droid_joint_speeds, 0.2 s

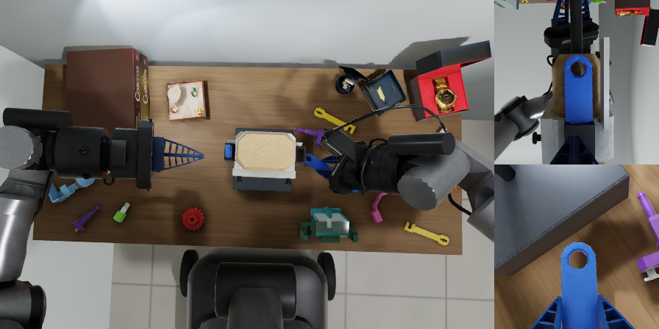R joints -38 -64 55 -100 -86 47 -112, 339 -144 63, 8 51 -85, 83 -51 -23, 25. L joints -21 48 -13 -85 126 79 0, 344 118 250, -1 -97 -26, 100 -1 0, 0. Camera 292 5 858, 6 4 -100, 1 -100 -4

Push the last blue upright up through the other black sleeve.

[-0.02, 0.01, -0.06, 0.06, -0.15, 0.07, 0.59, 0.89, 0.00, 0.00, 0.00, 0.00, 0.00, 0.00, 0.00, 1.00]
